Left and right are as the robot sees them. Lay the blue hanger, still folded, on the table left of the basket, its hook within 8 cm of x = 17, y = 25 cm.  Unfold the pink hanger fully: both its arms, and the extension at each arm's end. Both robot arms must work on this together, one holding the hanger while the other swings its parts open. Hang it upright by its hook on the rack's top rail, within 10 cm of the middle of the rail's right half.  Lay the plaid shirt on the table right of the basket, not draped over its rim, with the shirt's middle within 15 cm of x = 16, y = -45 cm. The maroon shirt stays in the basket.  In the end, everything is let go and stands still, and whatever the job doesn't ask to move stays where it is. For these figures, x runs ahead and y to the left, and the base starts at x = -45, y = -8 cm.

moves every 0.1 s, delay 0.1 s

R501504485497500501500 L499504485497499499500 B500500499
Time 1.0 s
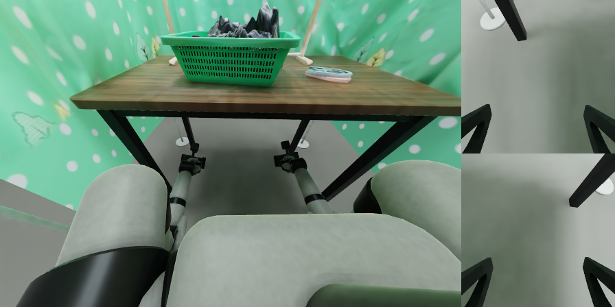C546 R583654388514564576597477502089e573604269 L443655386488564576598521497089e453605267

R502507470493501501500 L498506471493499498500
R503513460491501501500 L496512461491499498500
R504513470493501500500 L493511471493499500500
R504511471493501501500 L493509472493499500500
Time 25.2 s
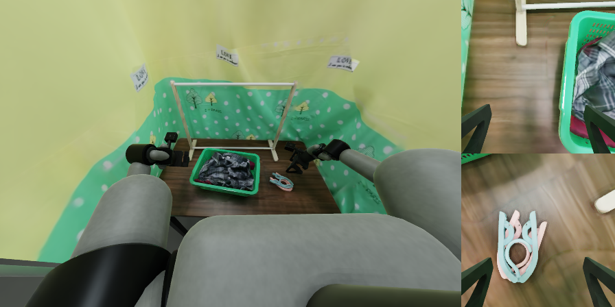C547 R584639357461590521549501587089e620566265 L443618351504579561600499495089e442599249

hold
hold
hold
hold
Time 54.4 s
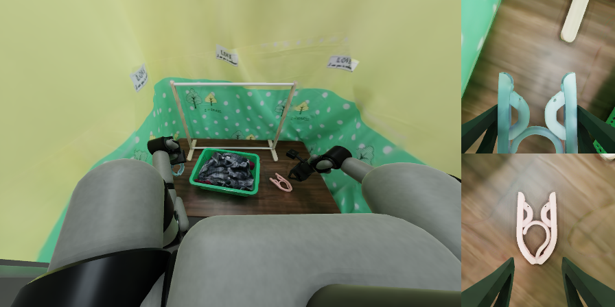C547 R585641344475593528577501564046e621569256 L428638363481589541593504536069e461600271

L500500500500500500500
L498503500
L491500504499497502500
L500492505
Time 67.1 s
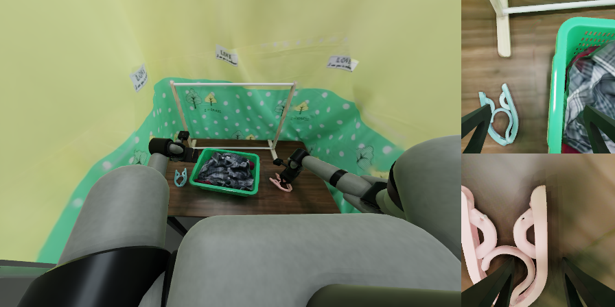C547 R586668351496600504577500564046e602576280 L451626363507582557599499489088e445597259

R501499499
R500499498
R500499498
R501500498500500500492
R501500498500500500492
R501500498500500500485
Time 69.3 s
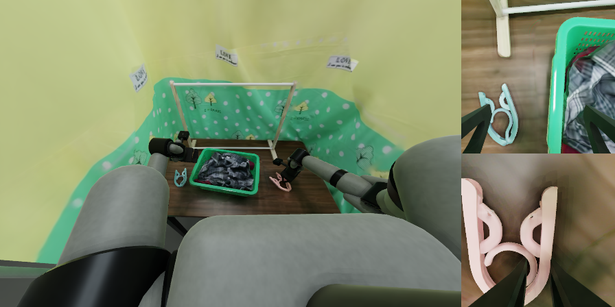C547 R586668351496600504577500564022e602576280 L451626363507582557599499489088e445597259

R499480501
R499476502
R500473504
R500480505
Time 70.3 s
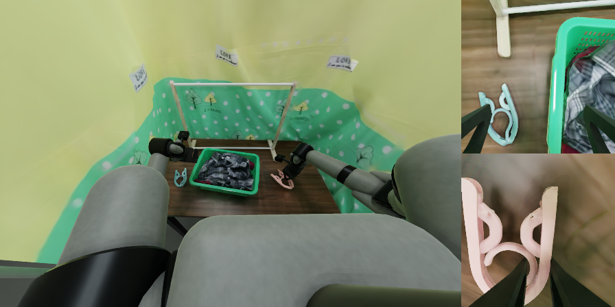C547 R586659351496600504577500564022e606572279 L451626363507582557599499489088e445597259

R499496502
R500497502
hold
hold
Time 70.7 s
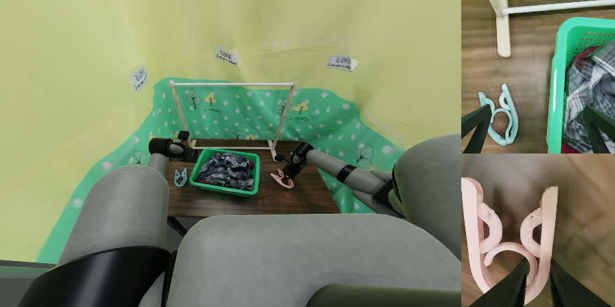C547 R586658351496600504577500564022e607572279 L451626363507582557599499489088e445597260

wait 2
R500481501504500501490 L515490505501504498500
R499464503507501503490 L530482510503509497500
R503458507509502503490 L536477512504511496500
R507464506508502503490 L533477511504510496500
R504476500505501502490 L525482509504508497500
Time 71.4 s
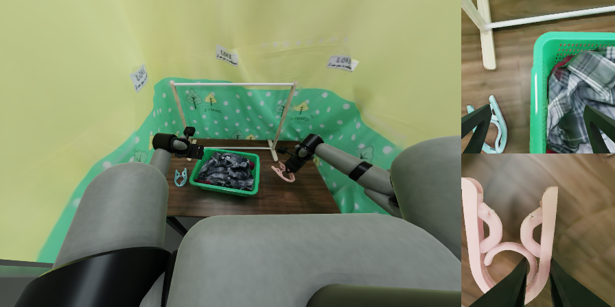C547 R585644354491599514577498564021e612569275 L460620366514579559598497480088e445596263

R502477504508502503490 L527483508504508497500
R501472511511502505490 L528482509503509497500
R502474512511502505490e509496488 L529481509503509496500e492486512
R501475513511502505490 L527479510504509496500e490484512
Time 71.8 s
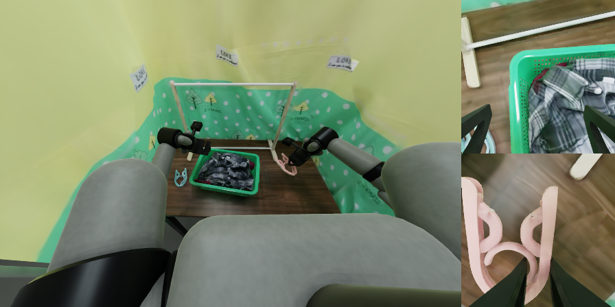C547 R585632358485595527579495561021e616568270 L471614369524576560595494469088e444593266

R501472515512502506490 L522481510504508498500
R501475515511501505490 L521483508504507498500
R496474515513502506490 L526477508504510497496
R491469517516503508490 L530473508505513496500e489478514
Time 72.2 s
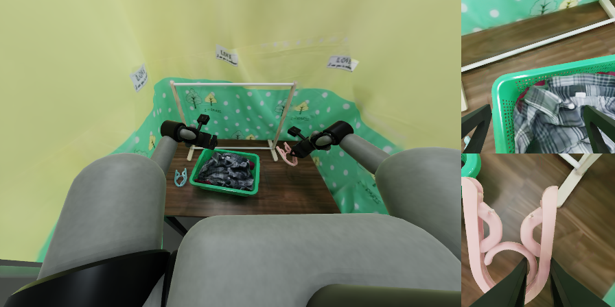C547 R585620365478588543581492558021e618568266 L479607373533572561591494459088e441588270

R483468518517503509490 L529468509506515495492e485474514
R476471517517502509490 L523469508505514496494
R468473515517502510490 L520470506505514496492
R465473514517503510490 L520469505506514495492
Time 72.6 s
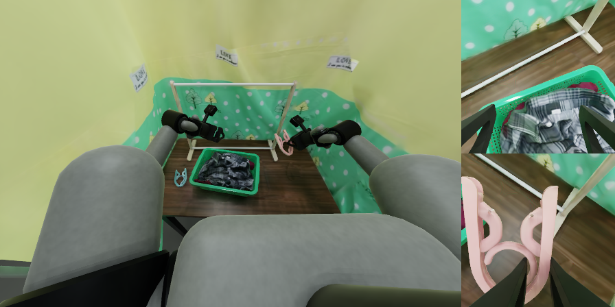C547 R578607372470572563584488554021e616576263 L490596376549565558581492442078e437581275

R465476512516503509490 L515473504505512496492
R467479510514502508490 L513478502504511497492
R473484509512502506490 L510481501503510498493
R473484509512503506490 L509481502504509498492
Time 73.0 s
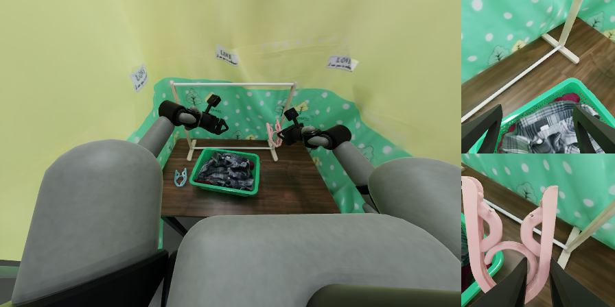C547 R564597377464553577586488549021e608585262 L497586377562558553570491429066e434574278

R472482509513503506490 L510479502504510497492
R472482508512502507490 L510481501503510497494
R474482508512503506490 L509480502504509498492
R474481509513503506490e483510504 L510479502504510498492
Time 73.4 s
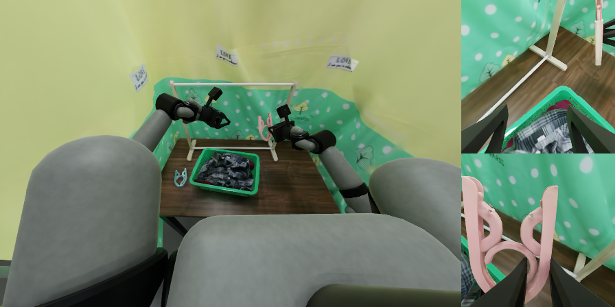C547 R552590380462537585588487545021e602591263 L500579378570553548560493420055e432569280

R474483509512503507490e482510505 L510480501504510498494
R477482510512504506490 L509479501504509498492
R475480510512503506490 L510480500503509497492
R476479509512502506490 L509482501503509497495
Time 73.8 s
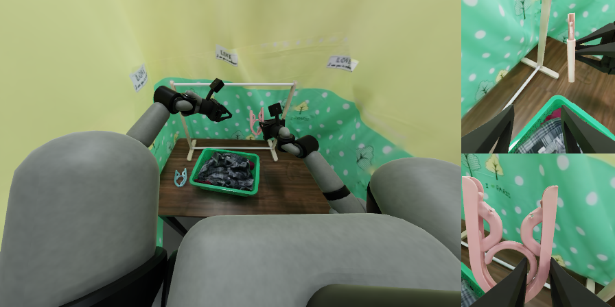C547 R541585382462519590591489541021e594595265 L504571378577548541549495413043e432565282

R488485508508503503490e478510503 L506488501502506499500
R490489506506503502490e477510501 L506490500502505499495
R488491504505502504490 L508489499502506499495
R488493504505501504490 L507490499502506499493
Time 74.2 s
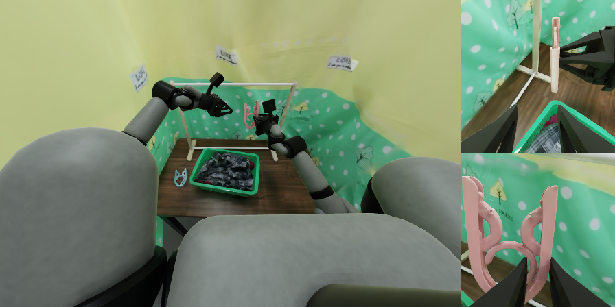C547 R534578385463506593592489537021e587598267 L505567379581545537543497410037e432563283

R492495504504501502490 L507491499502505499500
R495495503504502501490e482507498 L506493500501504499500
R495494503504502502490e480508497 L505494499501504499500
R495495502503501503490 L505493499501503499500
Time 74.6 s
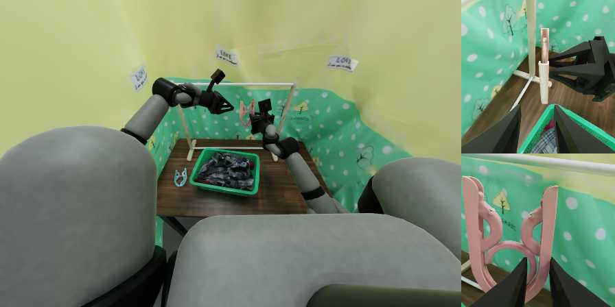C547 R530576386464500593593489536021e582600267 L507564379583544534538498408031e432562284

R496497502502502502490 L504494499501503499500
R495496502503501501490 L504494500501503499500
R496495502503501501490e485505498 L504495500501503500500
R500498501e487505497 L504496499
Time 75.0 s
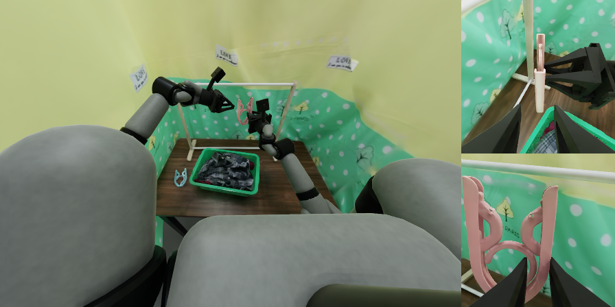C547 R527575387464496593593490536021e578602267 L508563380585542532536499407031e433561285

L503497498
R503501500 L503498498
R503500500 L503498498
R503500500 L503498498
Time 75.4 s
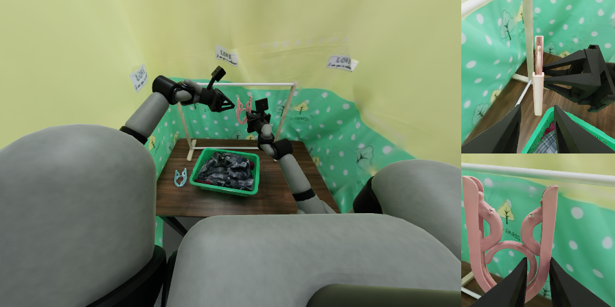C547 R526574387464495593593491536021e575603267 L508562380585542532536499407031e433561285

R503500500 L502499499
R502500501
hold
hold
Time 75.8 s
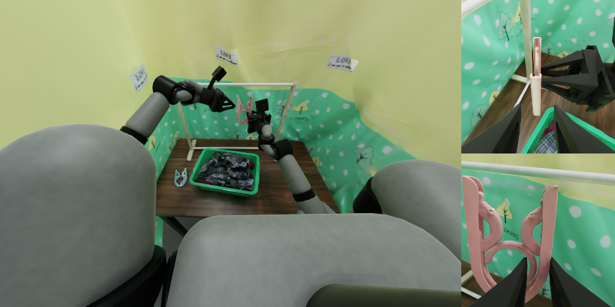C547 R527575387464495593593490535021e575603267 L508562379585542531535499406031e433561286

hold
L506502502
L512505505
L515506505
L512503506
L508501506502499500500
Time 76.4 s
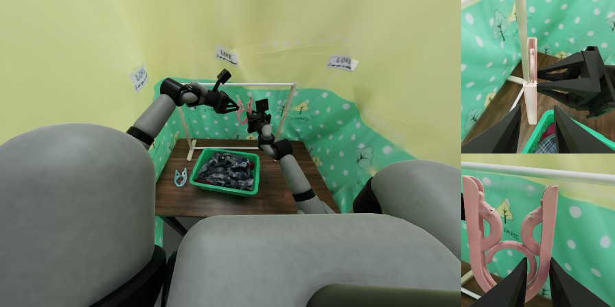C547 R527575387464495593593491535021e575603267 L513565380586543529533498406031e436562287

L504500505
L503501504
L503502505
L505501505
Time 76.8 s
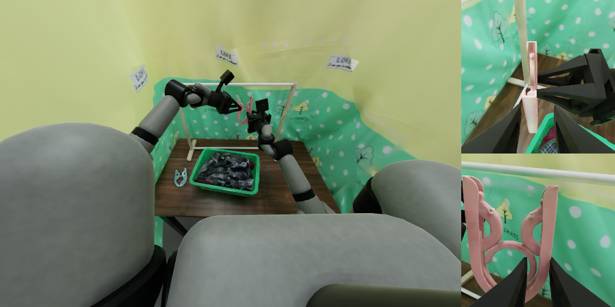C547 R527575387464495593593491535021e575603267 L516566381586542529533499405031e437562288

L505501506
L505501505
L503500504501499500495
L500499503501499500495
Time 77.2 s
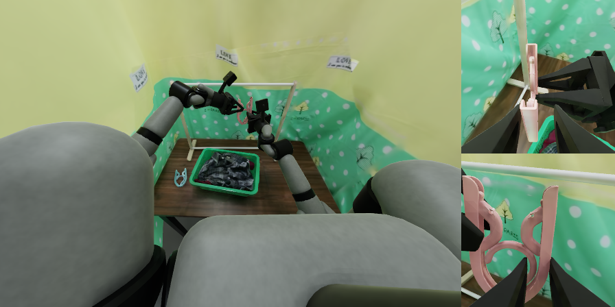C547 R527575387465495593593491535021e575603267 L518567382586542529532499405030e439563290

L498498503501499501495
L498498502501499501495
L498498502500499500495
L499499501500499500495
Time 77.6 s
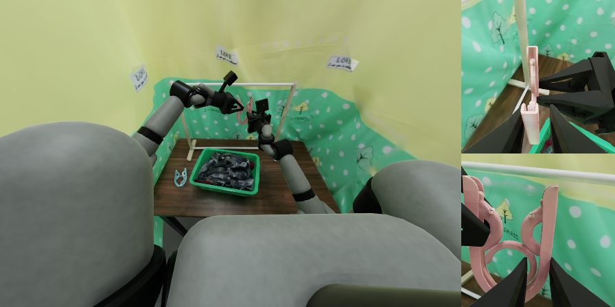C547 R527575387465495593593491535021e575603267 L518566382586542529532500405022e439563290

L498499501500499500495
L498499501500499500495
L499499501500499500495
L500499501500500500495
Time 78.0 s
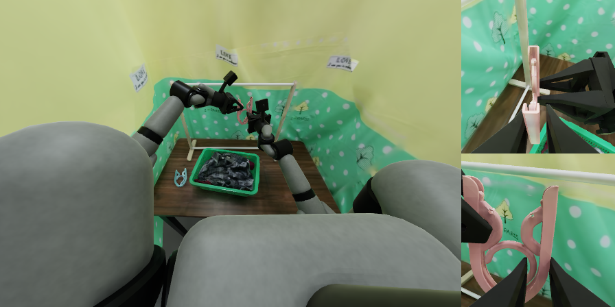C547 R527575387465495593593491535021e575603267 L518567383585542530533500406015e439563290

L500499500500500500495
L500499499500500500495
L500500499500500500495
L501498499500501500495
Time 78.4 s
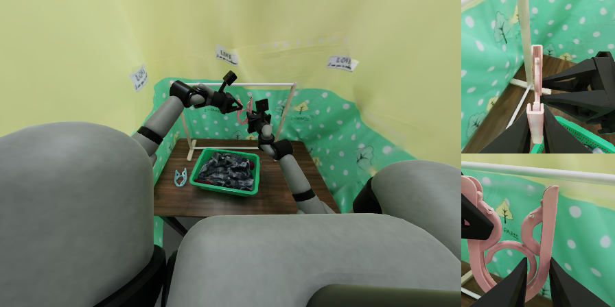C547 R527575387465495593593491535021e575603267 L518567383585542531534501406010e439563290

L501498499500500500495
L500499500500500500509
hold
hold
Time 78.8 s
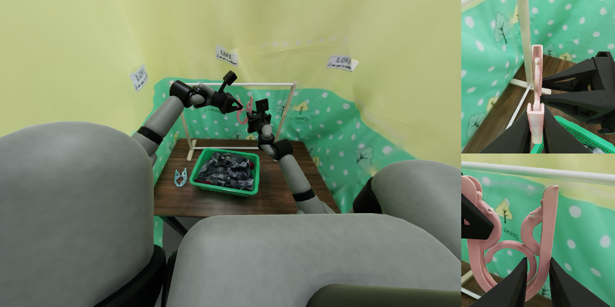C547 R527575387465495593593491535021e575603267 L518567383585542531534501406010e439563290

hold
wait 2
L490503497
L479507494501500501500
L474513492
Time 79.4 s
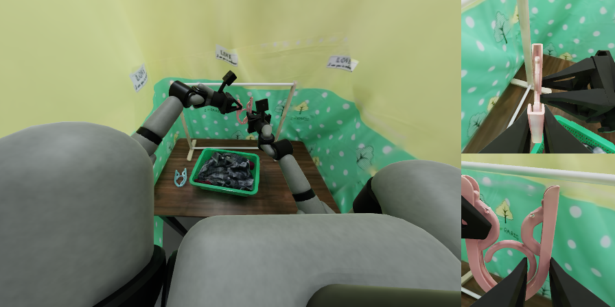C547 R527575387464495593593491535021e575603267 L516567382585542531534502406010e438563289

L474518492
L477522493
L478525493
L481528494
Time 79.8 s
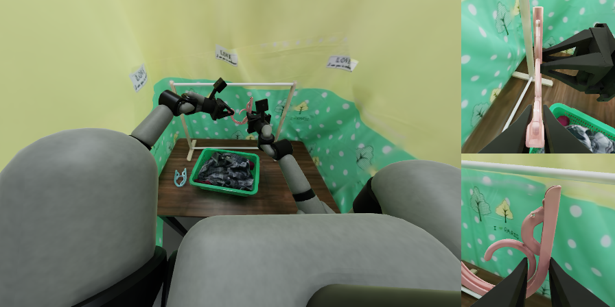C547 R527575387464495593593491535020e575603267 L507572380585542532533503406010e433565283

R500498499 L483530494
R500498499 L487531495
R500498500 L490532495
R500498500 L493534497
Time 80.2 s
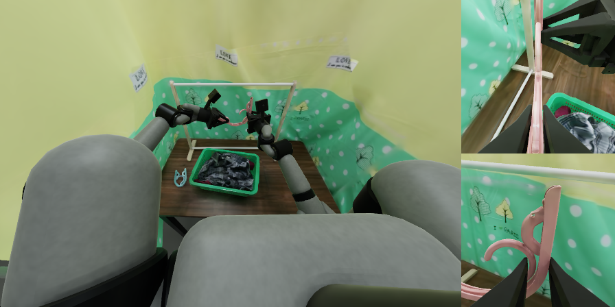C547 R527575387464495593593491535020e575603267 L502581378585541532534503406010e431568278

L496536498
L500534500
L502530500
L502523500
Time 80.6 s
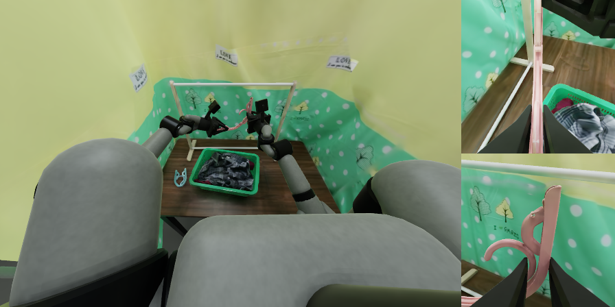C547 R527575387464496593593491535020e575603267 L502592378585542532533503406010e432572277

L503520500
L503518500
L503516500
L502514500
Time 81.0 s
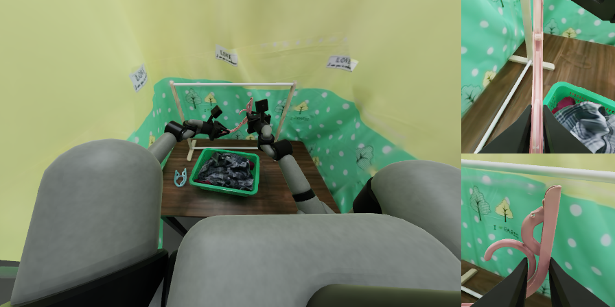C547 R527575387464496593593491535020e575603266 L503597379585541531533503406010e434575277

L502514500
L502514500
L502515500
R500498500 L502513499
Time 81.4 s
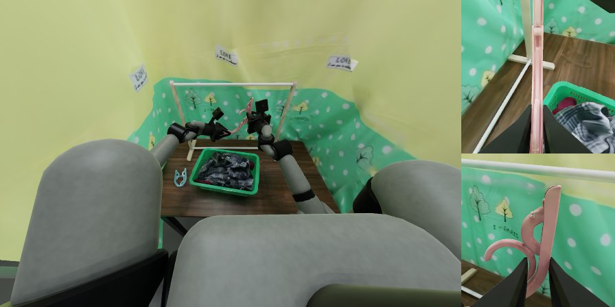C547 R527576387464496593593491535020e575603266 L505600380586541531533503406010e436576278

R499497500 L500512498
R498497500 L499511498
R498497500 L499511498
R499497500 L499511498
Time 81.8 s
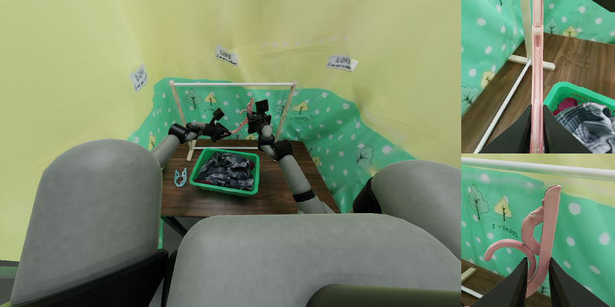C547 R527576387465496594593490535020e575603266 L505600380586541531533504406010e436576278

R499495499 L499509497
R499495499 L499508497
R499496500 L499508497
R500496500 L499508497
R500496500 L499508497
R499496500 L499508497498499501490
R499497500 L499508497
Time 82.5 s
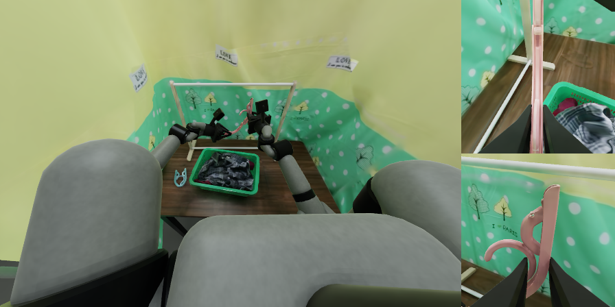C547 R527576387465496594593490535020e575603266 L506600380586541531533504406010e436576278

R500497500 L499508497498499501491
R500497500 L499509497498500501491
R500498500 L499509497498500501491
R500498500500500500521 L499509497
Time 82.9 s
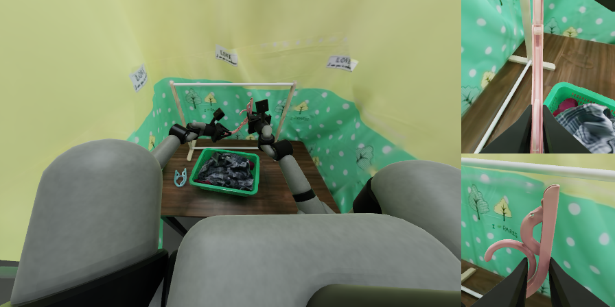C547 R527576387465496594593490535020e575603266 L506600380586541532533504406009e436576278

R500498500500500500521 L498509498
R500499500500500500515 L498509498
R500503501 L498506499
R500503501 L498505499
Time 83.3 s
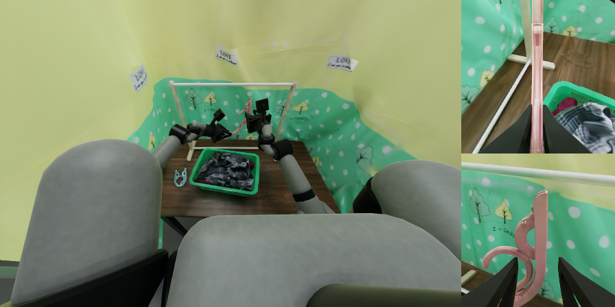C547 R527575387465495593593491535039e575603266 L506601380586541531533503406010e436576278

L498504499
L499503499
L499502499
L499502499
L499502499
L499502499
L499502499
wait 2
R505498489499497499500
R510497479499494498500
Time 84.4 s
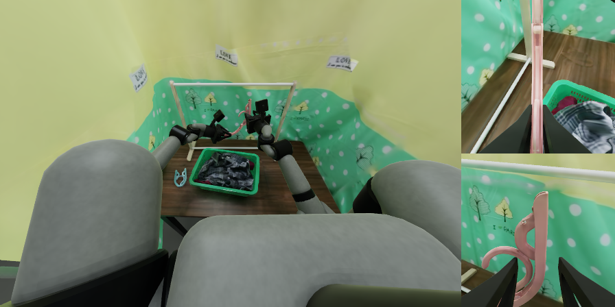C547 R527575387464496593593491536040e576603266 L506602380585542531533503406010e436577278

R512495481498489497500 L498500499
R508509489493485494500 L500492500
R506513491491485492500 L499487499501503499491
R502502489493486493500 L498488496501505500491
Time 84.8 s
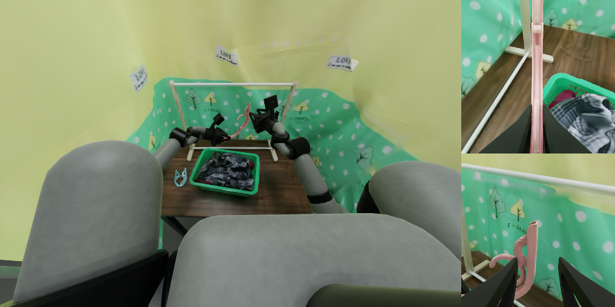C547 R531571381449500586585487550040e584601264 L505606378585544530533501406010e436577277

R501498489494487494500 L497486495501506499491
R503501489493487494500 L496485495502506499491
R503503488492487494500e528480504 L496485495502506499491
R502501488493487494500e528477505 L494485496502505499491
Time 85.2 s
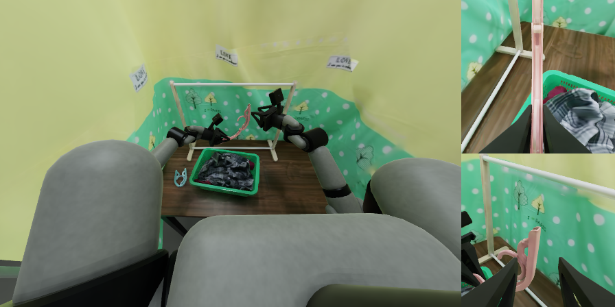C547 R531568377434509574573485567040e593596266 L503605375586545523526500404010e434575277

R502501489493487493500 L495484496502505499491
R502501490493487494500 L495485496502506499491
R501501490493487494500 L497484495502506499491
R502502491492487494500 L496484496502505499491
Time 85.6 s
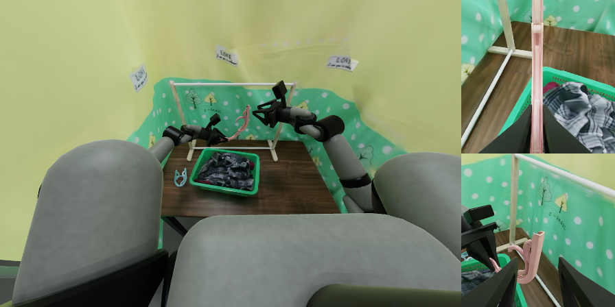C547 R530564372421518559557484581040e602588269 L501604372588545517520499402010e433574276

R502501492492487495500 L495485496502506500491
R502499493492488495500 L496484496502506499491
R501500493492488495500e516471510 L496484496502506499491
R500498493493488495500e514469511 L496486495501505499491
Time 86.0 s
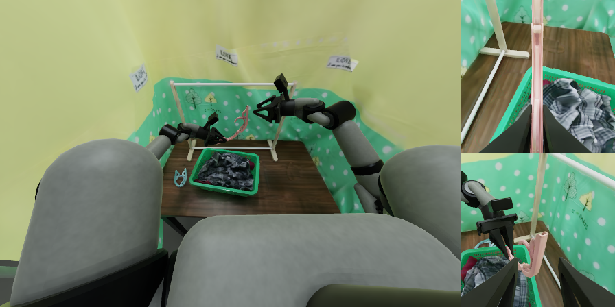C547 R530561368413528541539487591040e607579274 L499603369588545511513499401010e431572276

R499499494493487495496 L496486496501505499491
R498498494493487496500 L496485496502506499491
R500501497495493497500 L498485499503504499491
R500501498496494498500 L498486499502503499491
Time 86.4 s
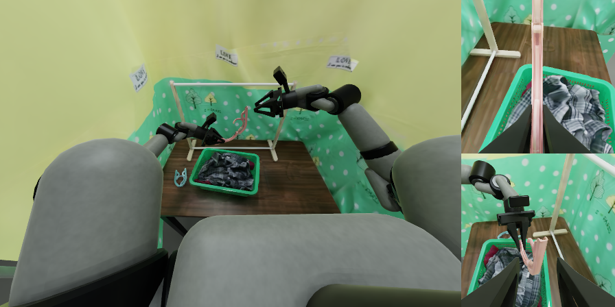C547 R528558366409535524522491597036e610569279 L498602366589546505507498400010e430571276

R499503496494492498500 L498487498502504499491
R500502498494492497500 L498486498502504499491
R500499497495492497500 L497486498502504499491
R500499497495492497500 L497486498502504499491
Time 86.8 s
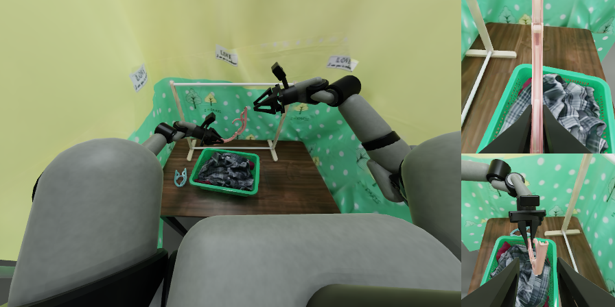C547 R527556364408539511510496599036e610563283 L497601365589546501503497400010e430570276

R501500498495492497500 L498487498502504499491
R501502500497496498500 L499487500502503499491
R502504501 L500488501
R502507501 L500489502
